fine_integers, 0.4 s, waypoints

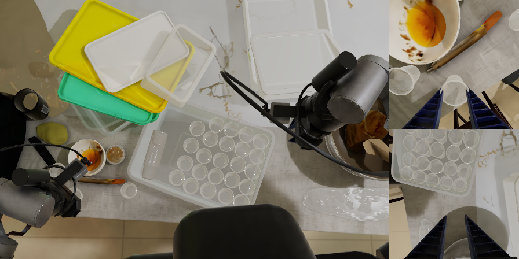R 327 -232 170, -6 27 -96, 98 -18 -11, 33. L 227 350 33, 12 -12 -99, -70 -71 0, 40. Camera 140 23 1068, 23 -2 -97, -8 -100 0
32665,-23240,16961,-22308,-18331,-1842,3296,22681,34960,3304,28388,-11662,2417,4011

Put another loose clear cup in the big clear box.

32658,-23224,16925,-22285,-18342,-1862,3234,23520,32887,6304,27837,-12801,2377,3844
